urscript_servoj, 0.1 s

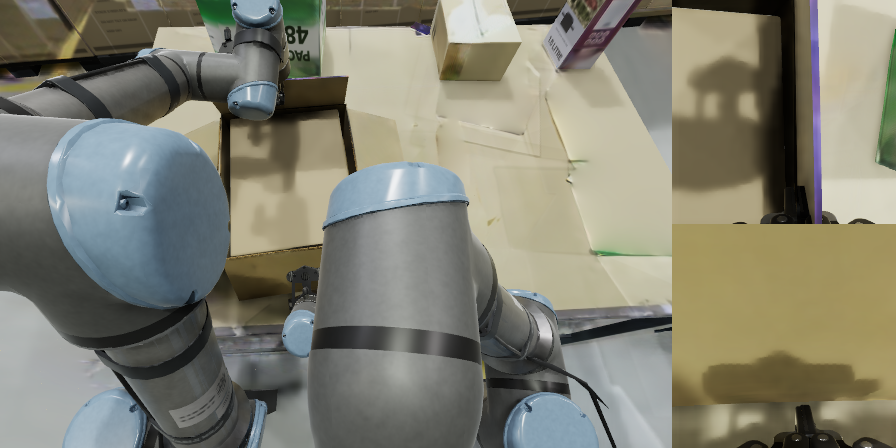R joints -5 -128 -142 1 63 77, 284 44 22, 46 -2 -89, 12 -99 9, 0. L joints -95 -115 -94 -37 95 -101, 712 138 310, 41 5 -91, 90 11 41, 5. Camera 64 -4 900, 44 0 -90, 1 -100 1
servoj([-0.0798, -2.2419, -2.4697, 0.0193, 1.1000, 1.3395]) # right
rq_move(255) # right
servoj([-1.6526, -2.0103, -1.6358, -0.6499, 1.6541, -1.7613]) # left
rq_move(242) # left

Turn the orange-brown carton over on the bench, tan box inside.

servoj([-0.0697, -2.2272, -2.4769, 0.0077, 1.0978, 1.3508]) # right
rq_move(254) # right
servoj([-1.6489, -1.9954, -1.5600, -0.8103, 1.6397, -1.7632]) # left
rq_move(255) # left
